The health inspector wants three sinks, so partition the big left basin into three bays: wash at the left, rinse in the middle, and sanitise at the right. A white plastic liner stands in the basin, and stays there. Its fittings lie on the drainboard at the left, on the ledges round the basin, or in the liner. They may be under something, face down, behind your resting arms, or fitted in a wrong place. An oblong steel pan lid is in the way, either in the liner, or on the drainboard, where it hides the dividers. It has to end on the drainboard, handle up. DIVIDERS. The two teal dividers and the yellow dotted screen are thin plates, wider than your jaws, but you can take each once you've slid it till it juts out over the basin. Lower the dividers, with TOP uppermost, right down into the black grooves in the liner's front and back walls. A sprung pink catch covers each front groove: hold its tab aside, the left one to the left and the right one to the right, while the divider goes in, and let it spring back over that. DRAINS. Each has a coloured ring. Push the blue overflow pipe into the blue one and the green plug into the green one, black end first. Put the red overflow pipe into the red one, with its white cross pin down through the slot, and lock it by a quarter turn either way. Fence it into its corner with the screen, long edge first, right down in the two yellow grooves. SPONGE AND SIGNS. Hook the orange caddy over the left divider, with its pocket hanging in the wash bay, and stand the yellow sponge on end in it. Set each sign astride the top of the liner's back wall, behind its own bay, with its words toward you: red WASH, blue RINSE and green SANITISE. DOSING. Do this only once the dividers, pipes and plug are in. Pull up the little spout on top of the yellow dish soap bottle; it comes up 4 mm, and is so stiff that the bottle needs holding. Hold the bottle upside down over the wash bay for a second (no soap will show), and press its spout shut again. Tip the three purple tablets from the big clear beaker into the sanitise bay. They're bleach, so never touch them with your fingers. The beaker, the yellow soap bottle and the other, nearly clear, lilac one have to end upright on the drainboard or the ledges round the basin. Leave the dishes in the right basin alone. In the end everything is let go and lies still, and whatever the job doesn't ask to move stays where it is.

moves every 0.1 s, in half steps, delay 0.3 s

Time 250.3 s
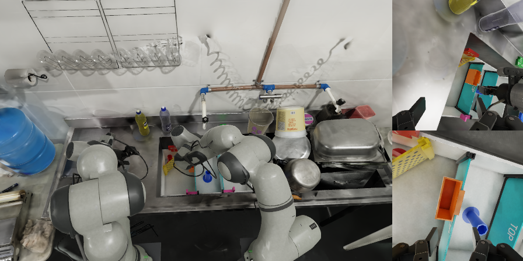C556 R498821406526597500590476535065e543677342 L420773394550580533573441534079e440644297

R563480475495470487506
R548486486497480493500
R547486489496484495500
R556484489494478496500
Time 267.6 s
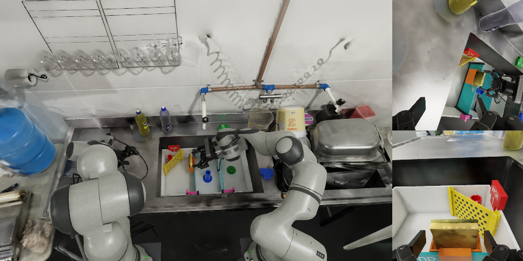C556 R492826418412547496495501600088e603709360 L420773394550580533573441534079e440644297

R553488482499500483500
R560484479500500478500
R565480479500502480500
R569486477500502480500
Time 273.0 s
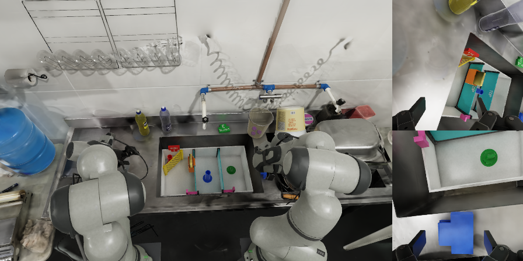C556 R597806386499600499508501600088e588649318 L420773394550580533573441534079e440644297

R501516502
R501516502
R502512504
R501504502
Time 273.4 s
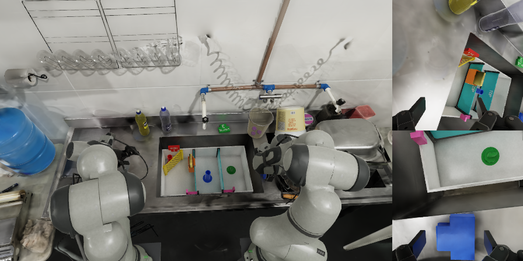C556 R597809386499600499508501600088e589650321 L420773394550580533573441534079e440644297

R499500503
hold
hold
R500500500499500498460
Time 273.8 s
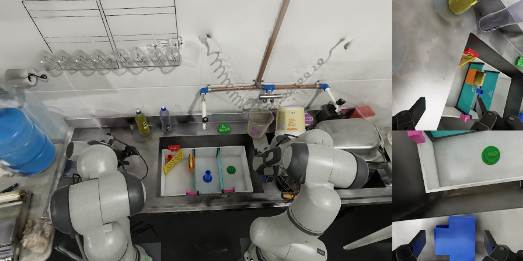C556 R597811387499600499508501600088e590651323 L420773394550580533573441534079e440644297

R500500500499500498460
R500500500500500500460
R500500500500500500460
R500500500500500500460
R498500501500500500460
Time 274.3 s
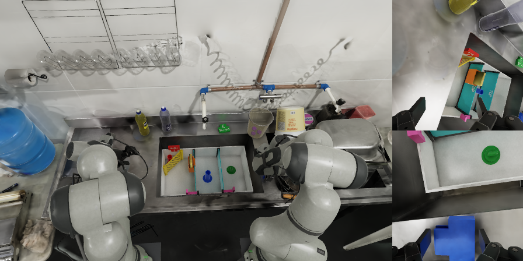C556 R597811387500600499508501600070e590651323 L420773394550580533573441534079e440644297

R500500500500500500460
R500500500500500500460
hold
hold
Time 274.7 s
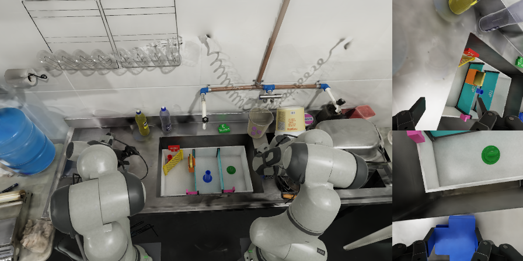C556 R597811387500600499508501600060e589651322 L420773394550580533573441534079e440644296

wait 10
R487484499501500502490 L528498488502502490508
R476468499500500504490 L557496476505506481508
R469456498499498507490 L569496468506508478507
R480470498499498507490 L542498480505504487500
R475482498499498513490 L543496484505504487500
R464484498498498520490 L559494479505508481500
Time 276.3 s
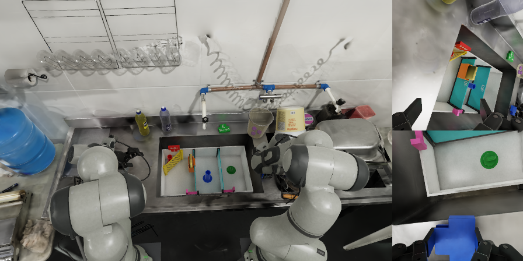C556 R594807387498600499508501600060e588650320 L428772391558574533568433531088e440644296

R455474502498498525490 L572494474506510478500
R471478504498498516490 L542496486505504485500
R470480500499498518490 L543496493503506486500
R460478497499496524490 L560494494504514479500
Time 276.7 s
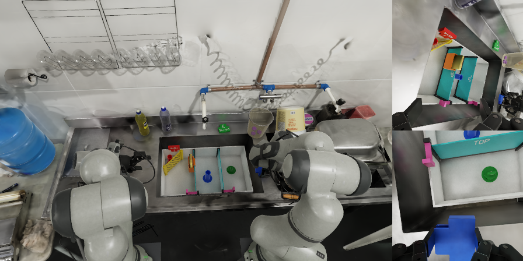C556 R588802387487599498506503600060e587647316 L440771386569566531560424526088e441644294

R454470504500496526490 L565494494503514477500
R454468504498496527490 L555494503501516478500
R446470501497496529490 L561492511501520478500
R458476505498498525490 L550492516501516482500
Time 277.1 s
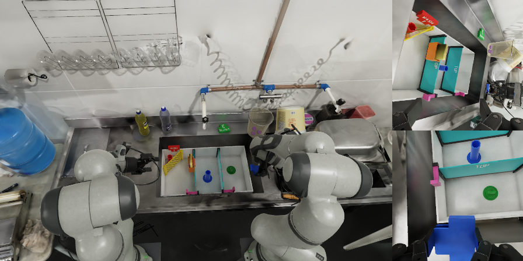C556 R580798387472596496504505600060e586646313 L452770384579555527551416520088e433643295

R458474505499498524490 L542496517501516482500
R448470500497496529490 L557494517500522480500
R458476503499498524490 L547496524500516485500e421544549
R464476507499498522490 L538500523500516485500e444546552
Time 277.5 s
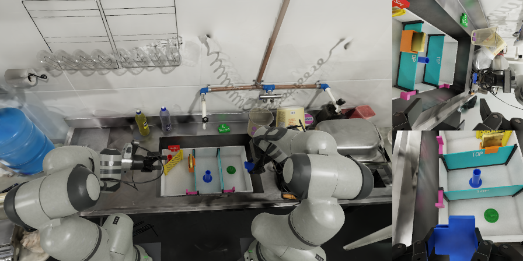C556 R569791387454588493500508600060e586646312 L464768385590540516538408512088e405647303

R451474501499496529490 L555492516498522481500
R457474505499496524490 L554496520499518483500
R463476505499498522490 L544504521500514485500
R451474501496498528490 L549496514500518480500
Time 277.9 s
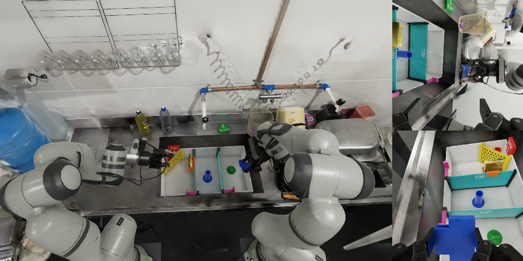C556 R561786387440579490496509600060e587646313 L474767388596529504529405508088e392655311

R457476505498498525490 L555496516501518482500
R464478507499498524490 L554506520499518483500
R453472502498498527490 L554498514500520480500
R457474505499498524490 L556500515501518482500
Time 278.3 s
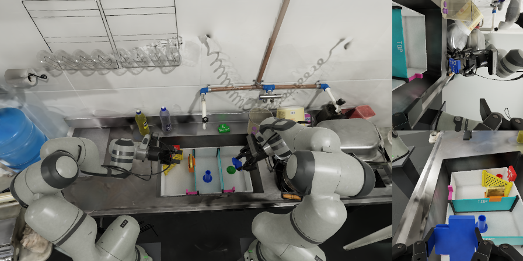C556 R550780388425565487492511599060e590648316 L488767392598514489515401505088e384670325

R461476506499498524490 L559508516501516482500
R456472504498498527490 L559500512500518480500
R458476505499498524490 L554500514500518480500
R458478505499498522490 L556508515501518482500
